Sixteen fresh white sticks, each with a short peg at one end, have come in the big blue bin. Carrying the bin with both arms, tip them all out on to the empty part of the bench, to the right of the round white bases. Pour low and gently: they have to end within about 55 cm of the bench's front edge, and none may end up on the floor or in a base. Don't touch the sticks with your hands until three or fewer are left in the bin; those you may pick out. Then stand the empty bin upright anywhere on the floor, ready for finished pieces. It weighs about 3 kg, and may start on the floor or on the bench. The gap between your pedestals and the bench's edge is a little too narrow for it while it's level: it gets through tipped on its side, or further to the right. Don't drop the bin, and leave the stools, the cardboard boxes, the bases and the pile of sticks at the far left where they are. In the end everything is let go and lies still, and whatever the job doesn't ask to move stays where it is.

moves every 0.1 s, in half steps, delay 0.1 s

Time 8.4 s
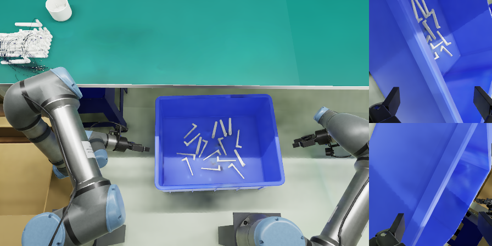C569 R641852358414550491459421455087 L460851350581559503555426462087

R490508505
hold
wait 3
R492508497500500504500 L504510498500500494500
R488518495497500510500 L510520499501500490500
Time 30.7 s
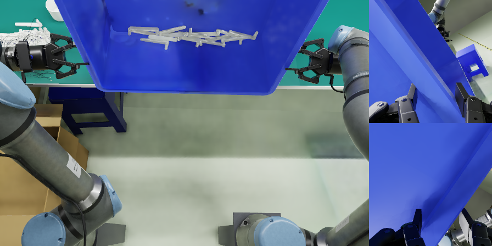C569 R585691378402514512498553415049 L429690380600502509507552415049

R504496536 L504498534
R504496536 L504498534502500500490
R504496536 L504498534
R502496536 L504496534
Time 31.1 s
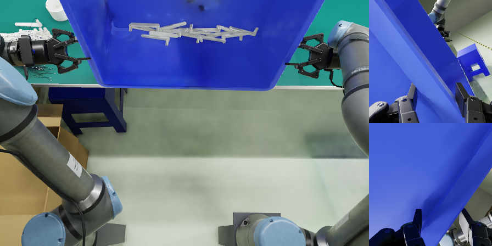C569 R586691384402514512498553415049 L430690386600502509507552415049

R502498536 L504498534
R502498536 L504498534
R500498526 L502498522
R500496524 L502496522
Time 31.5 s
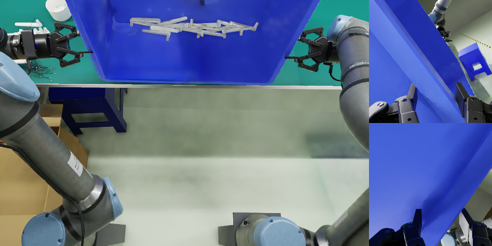C569 R586691389402514512498553415049 L431690392600502509507552415049

R502496528 L502496526
R502496536 L504498536
R502496536 L504498534
R502496536 L504498534
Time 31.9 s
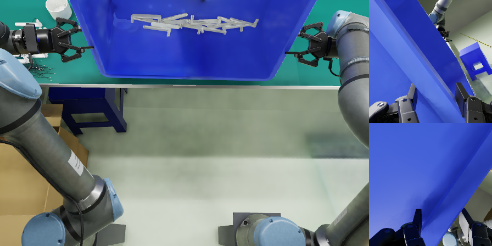C569 R587691394402514512498553415049 L431690397600502509507552415049

R502496536 L504496534
R502496536 L504498534
R502496536 L504498534
R500496526 L502498524
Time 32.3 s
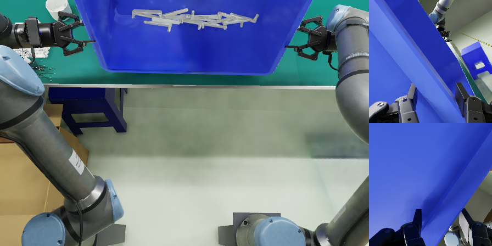C569 R588691400402514512498553415049 L432690403600502509507552415049

R500496526504500500490 L502496524
R500496528 L502496526502500500490
R502496536 L504496534
R502496536 L504498532
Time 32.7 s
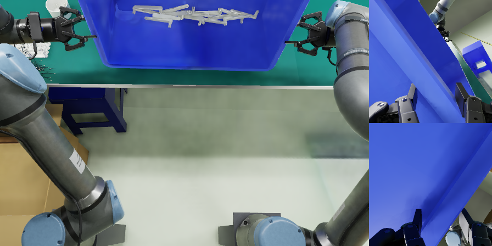C569 R588691405402514512498554416049 L433690407600502509507553415049

R502496536 L504498534
R502496536 L502498534502500500490
R502494536 L502496534
R502496536 L504496534
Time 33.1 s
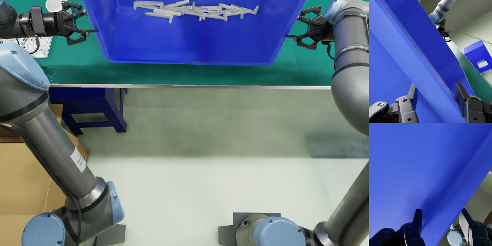C569 R589691411402514512498554416049 L433690413600501509507553416049

R500496526 L502496524
R500496526 L502498524
R500496528504500500490 L500498526502500500490
R500496536 L502498534
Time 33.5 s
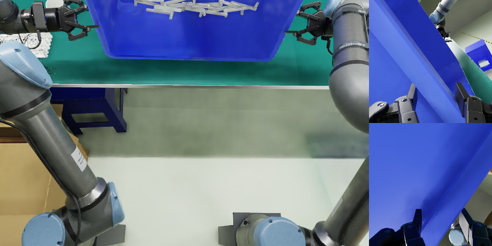C569 R589691416402514512498554416049 L434690418600501509507553416049

R500496536 L502496534504500500490
R500494536 L502496534
R501494538 L502496534
R500496536504502500490 L502498534
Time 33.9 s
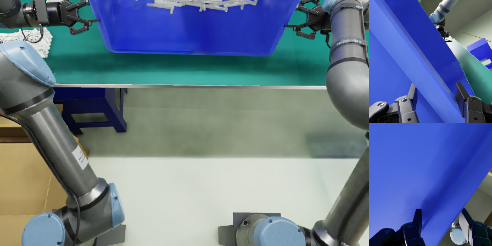C569 R589691421402514512498555416049 L434690424600501509507554416049

R500496536 L502496534504498502490
R500498534506502500490 L500500532506498500490
R499500538508500501490 L500502532508500501490
R500502536510500501490 L500506534510500501490
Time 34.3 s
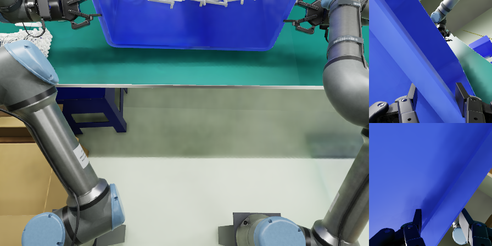C569 R590692427402514512498557418049 L434691429600501510507556418049

R500502536512500501490 L500506534510500501490
R500502534512500501490 L500506532510500501490
R498500526508500501490 L500502524508500501490
R498502526512502499490 L500504522512500501490
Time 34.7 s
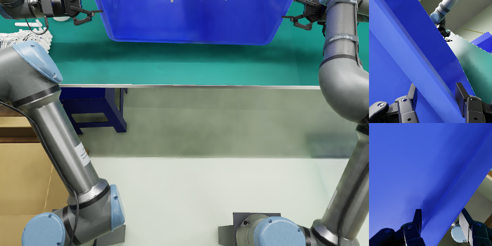C569 R590694433402512513498562421049 L434692435600501510507561421049

R498504528516502499490 L500508524516500499490
R498508534520500499490 L500512530520500499490
R500506532518500501490 L500510528518500499490
R498506526520500499490 L500506522518500501490
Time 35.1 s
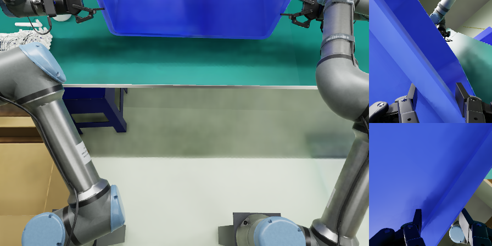C569 R590696437402512514498569427049 L434695440600499510507568427049

R499504520522502500490 L501504518522500501490
R499500514520500499490 L499502510518500501490
R499498508516500501490 L500500506514500499490
R498496506512500501490 L500498502510500499490
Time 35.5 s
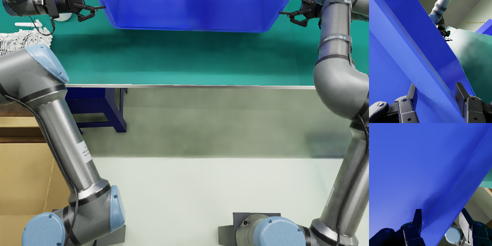C569 R590697440402510515498576435049 L434696442600499509507575435049

R498494504512502501490 L500498502512500499490
R498494506512502501490 L500496502512500501490
R498490504512500499490 L500496502512500501490
R500490504512500499490 L500496500512500501490
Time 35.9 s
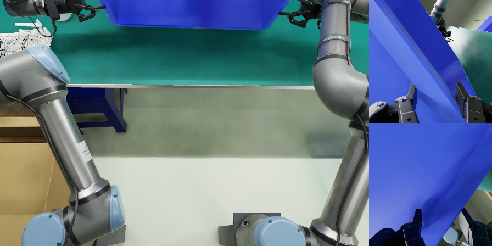C569 R590697440402509516498580441049 L434696442600498510508580440049

R500492504512500499490 L500496500512500501490
R498492502512500501490 L500496500510500501490
R498494504510502501490 L500496500510500501490
R498494504512502501490 L500496498510500501490
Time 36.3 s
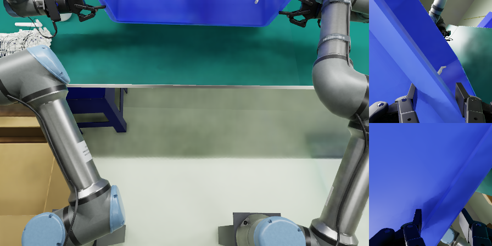C569 R590697440402508516498584446049 L434696442599497510508584446049

R498492502512502499490 L500496498512500499490
R500488502512500499490 L500496498512500499490
R500492502512500499490 L502494498512502499490
R500490500512500501490 L502496496510502501490
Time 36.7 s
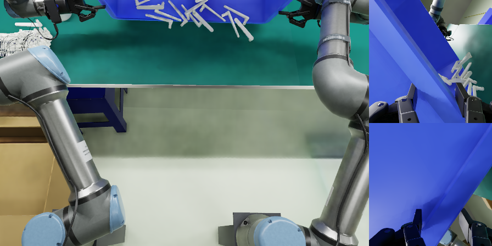C569 R590697440402507517498587451048 L434696442599496510508587451049

R498494500512500501490 L500496496510500501490
R499490490510500501490 L501492486508500501490
R499484482510500499490 L502482476510500501490
R498460466504500500490 L501456462504502500490
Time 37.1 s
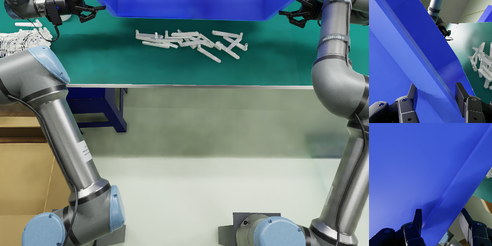C569 R590697438402506517498590457048 L434696440599496509508589456048

R497436458498500500490 L501434454498500500490
R497422454492500499490 L499420452490500501490
R497420454488500499490 L499422452488500501490
R498446472492500499490 L500448470492502501490
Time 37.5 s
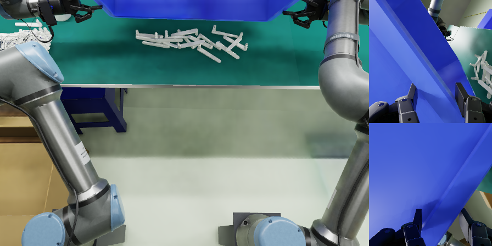C569 R590686430402507517498588453048 L434685432599496510508587452048

R499472488 L501474486
R500494500 L500494498
R500494502 L500496500
R500494502
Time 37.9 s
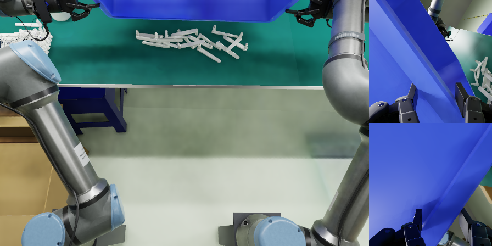C569 R590683428402507517498587451048 L434682430600496509508587451048

R500494502
R498494500
R500496500
R500496500
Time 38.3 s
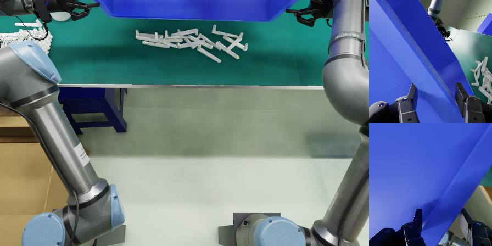C569 R590682428402507517498587452048 L434682430600497509507587451048

hold
hold
R497500490 L499500488
R496500478 L498500476
R494500470498500500490 L496500466498500500490
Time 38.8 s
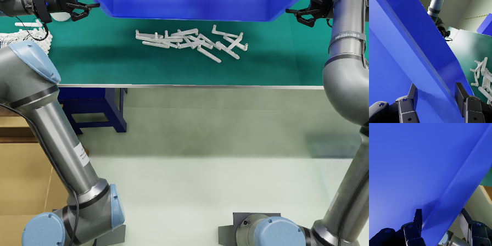C569 R589682426402507517498587451048 L434682428600496509508587451048

R496500468 L496498466
R494502468496500500490 L496498468496500500490
R494502468 L496498468
R494502468496500500490 L496498468496500500490
